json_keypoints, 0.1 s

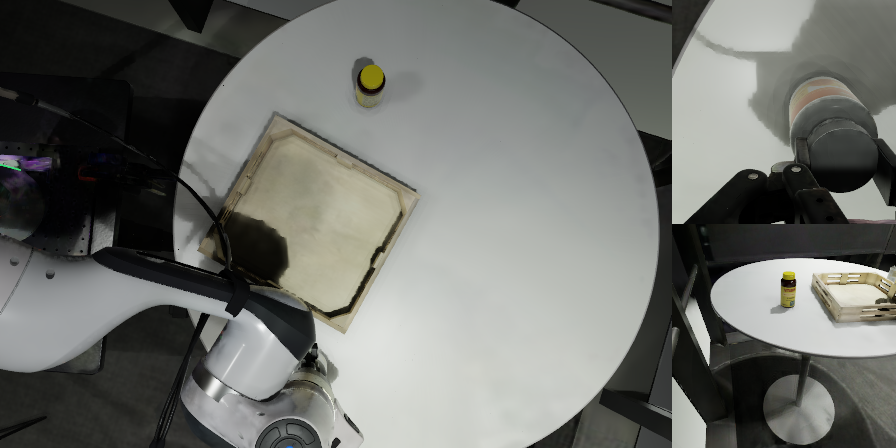R 637 -267 98, 0 0 -100, -6 100 0, 40. Camera 666 -72 996, -1 7 -100, 100 7 0
{"arm": {"points": [637.3, -267.2, 217.8, 639.1, -297.0, 97.8, 635.4, -237.1, 97.8]}}

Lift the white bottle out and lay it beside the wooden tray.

{"arm": {"points": [634.4, -266.1, 222.0, 636.8, -306.0, 102.0, 631.8, -226.1, 102.0]}}
